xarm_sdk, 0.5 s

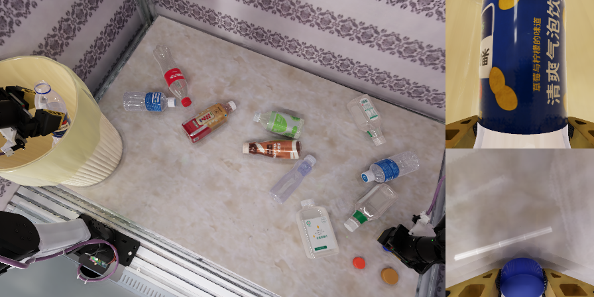R 314 -436 14, -1 1 -100, -34 -94 0, 29. L 247 502 215, 63 -15 -76, 26 96 3, 58. Camera 161 6 773, 28 13 -95, 41 -91 0
right.set_servo_cartesian([314.1, -435.9, 14.3, -179.9, 0.7, -19.7])
right.set_gripper_position(265)
left.set_servo_cartesian([247.3, 502.2, 214.5, 177.7, 40.2, 163.3])
left.set_gripper_position(530)

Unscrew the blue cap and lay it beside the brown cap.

right.set_servo_cartesian([315.8, -436.6, 16.5, -179.8, 0.6, -19.7])
right.set_gripper_position(0)
left.set_servo_cartesian([245.1, 500.7, 213.5, 178.2, 39.8, 163.6])
left.set_gripper_position(154)
